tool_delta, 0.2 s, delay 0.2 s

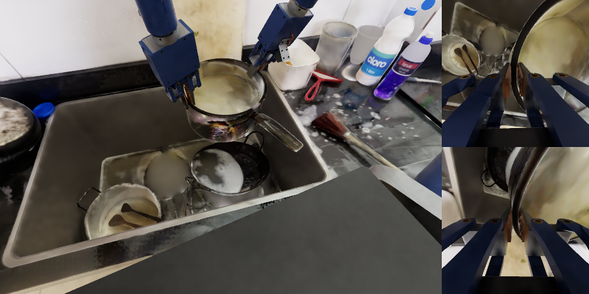R 88 348 503, -33 92 21, -81 -17 -56, 9. L -83 345 383, 4 97 24, 80 -17 57, 9. Base. Head -21 55. Camera 513, -1 81 58, 100 1 0

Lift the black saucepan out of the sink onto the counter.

R500500500500500500491 L500500500500500500491 B500480478 E500500
